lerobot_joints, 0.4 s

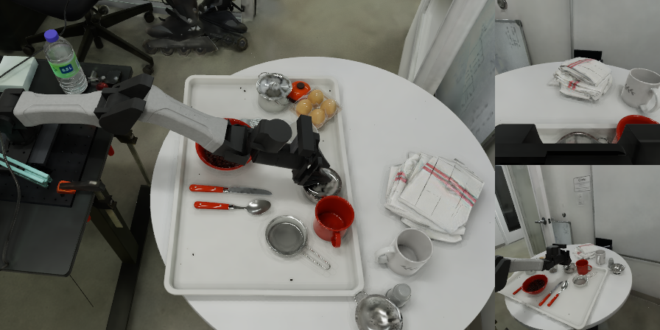R joints -3 171 139 15 -7 -3, 740 -17 91, 95 8 -29, 8 -100 1, 37. Camera 599 -579 1030, -5 52 -85, 100 9 0
{"j1.pos": -2.8, "j2.pos": 170.6, "j3.pos": 138.9, "j4.pos": 14.5, "j5.pos": -7.2, "j6.pos": -2.8, "grip.pos": 50}

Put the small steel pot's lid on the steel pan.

{"j1.pos": -2.8, "j2.pos": 173.3, "j3.pos": 142.5, "j4.pos": 9.9, "j5.pos": -6.7, "j6.pos": -2.6, "grip.pos": 49}
